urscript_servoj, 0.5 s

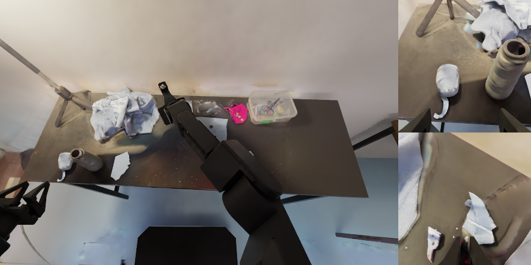R joints -50 2 57 -48 -42 -8 45, 621 27 31, 53 29 -80, 49 -87 1, 7. L joints -31 -44 7 129 40 22 -33, 308 357 149, 87 1 -50, 1 -100 0, 55. Camera 229 -97 659, 43 2 -90, 1 -100 -2
servoj([-0.8697, 0.0274, 0.9882, -0.8332, -0.7271, -0.1388, 0.7893]) # right
rq_move(236) # right
servoj([-0.5452, -0.7689, 0.1181, 2.2554, 0.6899, 0.3860, -0.5691]) # left
rq_move(114) # left

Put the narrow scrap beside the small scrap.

servoj([-0.8676, 0.0001, 0.9890, -0.7790, -0.7315, -0.1231, 0.7623]) # right
rq_move(243) # right
rq_move(113) # left
